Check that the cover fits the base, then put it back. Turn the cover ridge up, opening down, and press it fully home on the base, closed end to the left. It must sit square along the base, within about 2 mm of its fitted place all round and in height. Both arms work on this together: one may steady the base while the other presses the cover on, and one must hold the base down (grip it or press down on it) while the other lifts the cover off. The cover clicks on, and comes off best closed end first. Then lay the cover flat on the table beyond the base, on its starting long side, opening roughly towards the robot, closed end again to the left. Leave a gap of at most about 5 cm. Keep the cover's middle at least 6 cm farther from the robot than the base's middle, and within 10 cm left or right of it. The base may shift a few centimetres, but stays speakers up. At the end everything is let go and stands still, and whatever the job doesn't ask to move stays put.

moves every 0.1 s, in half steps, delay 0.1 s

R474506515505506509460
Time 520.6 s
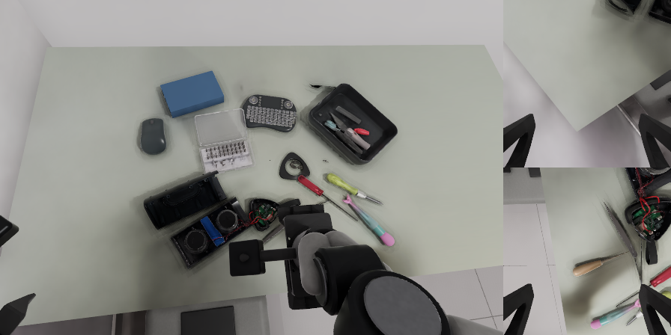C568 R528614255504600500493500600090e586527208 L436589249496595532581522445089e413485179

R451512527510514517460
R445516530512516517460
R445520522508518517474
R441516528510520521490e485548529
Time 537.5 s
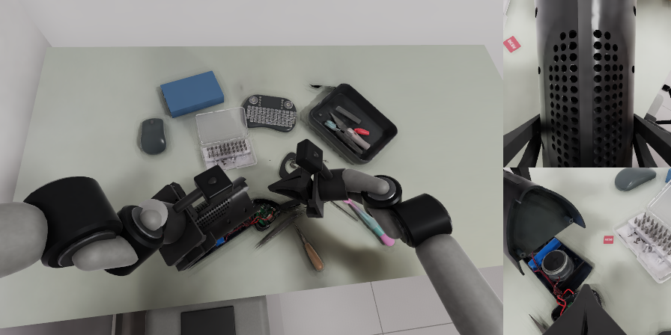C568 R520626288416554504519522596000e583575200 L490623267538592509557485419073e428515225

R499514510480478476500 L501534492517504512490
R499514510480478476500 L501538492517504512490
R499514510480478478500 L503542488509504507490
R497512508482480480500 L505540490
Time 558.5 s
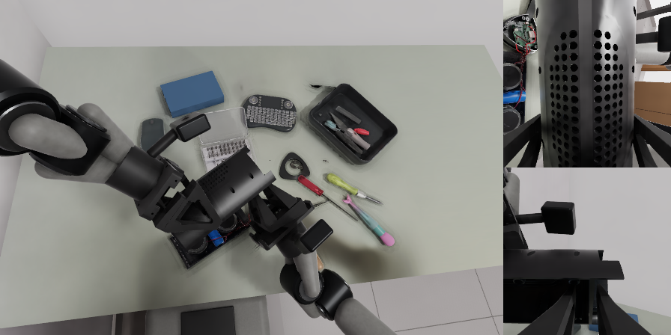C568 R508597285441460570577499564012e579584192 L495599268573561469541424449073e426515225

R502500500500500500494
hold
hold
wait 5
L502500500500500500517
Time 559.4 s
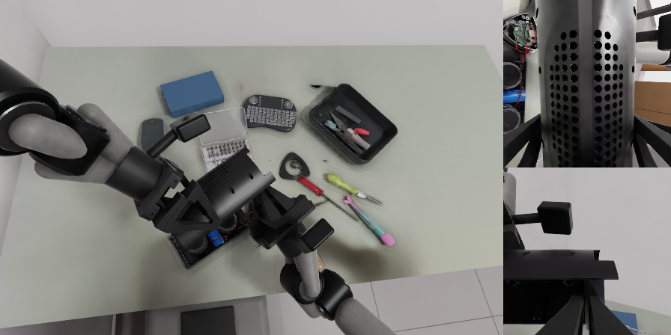C568 R509597285442460570577499564004e579584192 L495599268573561469541424449073e426515225

L502500500500500500517
L500500500500500500516
hold
hold
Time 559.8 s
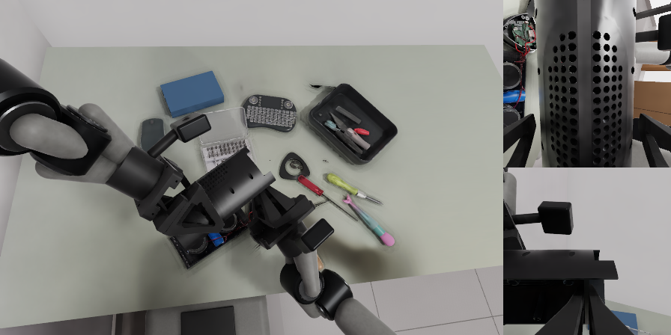C568 R509597285442460570577499564004e579584192 L495599268573561469541424449088e426515225

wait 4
L477482510
L456464520
L443454526
R494510501490502495496 L436454517
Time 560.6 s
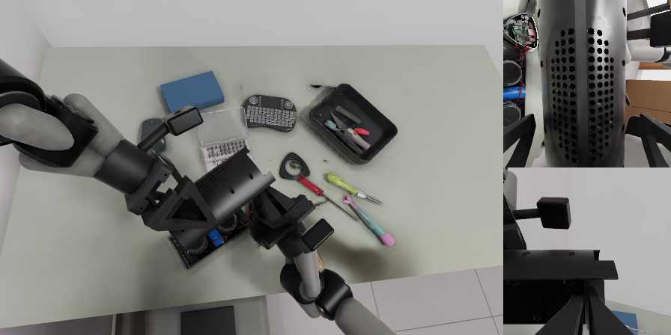C568 R509597285441460570577499564004e579583192 L491595270573560468540424449088e425514224

R489518505479504488496 L436458499
R489518505477506488496 L436462495
R491514507479506488496e513490487 L436470477
R491516509477508488496e512494485 L440474462
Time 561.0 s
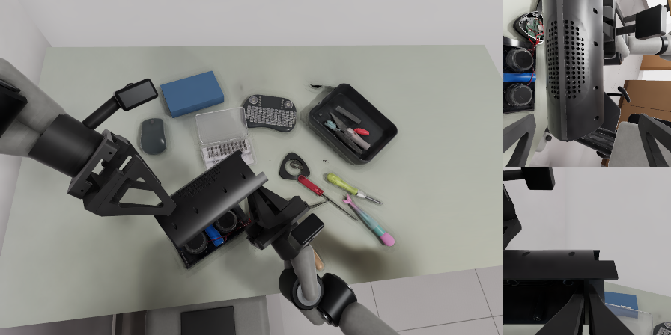C568 R506601285440474575578501563004e582580192 L479587271574560469541424449088e421508219

R491516505477508490496 L440476460
R491524505471510485496 L462482482
R487526507468510483496 L484492494
R485518510468510481496e505490507 L500500496
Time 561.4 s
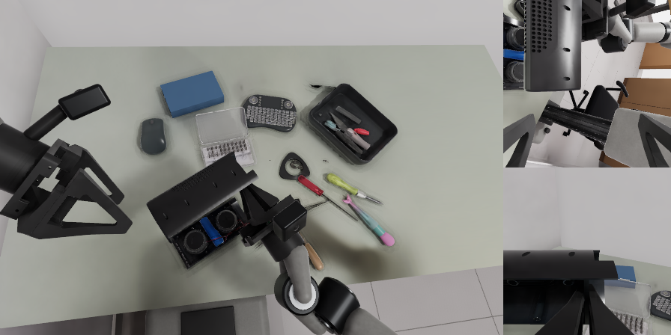C568 R504606286442495581581504558004e584578191 L470583266573561470542424450088e416504213

R485520512468510481496e499500506 L503500494
R487520511468510483496 L502500496
R485524510468510483496 L500500496
R479514512470510483496
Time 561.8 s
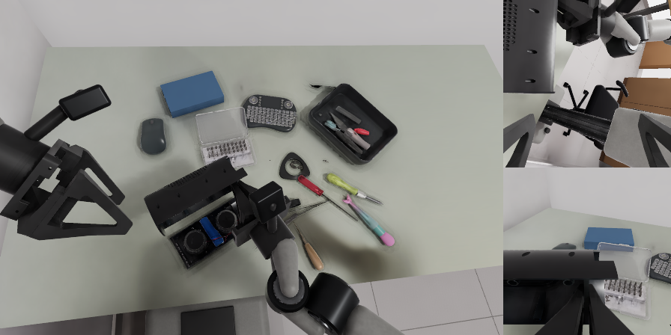C568 R501613288448525582585504553004e583578193 L470583266573561469541424449088e416503213

R481512512470512483496
R477524504465512484496
R477524504467510485496
R480514514469512485496
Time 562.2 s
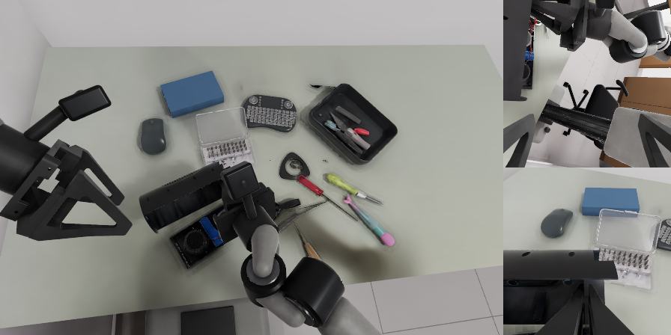C568 R497619288458552574588504548004e570592190 L470583266573561469541424449088e416503213

R482510518472512483496e371566521
R480510518471512485496
R480516514467512485496
R482534514473510485496e402514534
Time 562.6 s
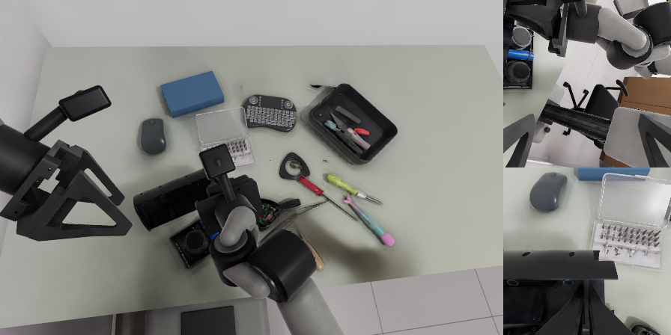C568 R494624290470573562591502542004e549604194 L470583266573561469541424449088e416503213

R484544514481508488496
R485542505487502493496
R492536501494502497496
R496528504e483506486
